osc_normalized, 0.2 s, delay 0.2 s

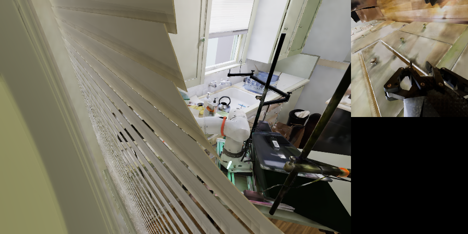R 249 -183 -400, -8 -85 -51, 59 37 -71, 49. Camera 178 866 938, 20 -81 -56, -97 -24 0

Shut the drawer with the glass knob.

[-0.047, 0.032, 0.102, -0.041, 0.149, 0.080, -0.49]
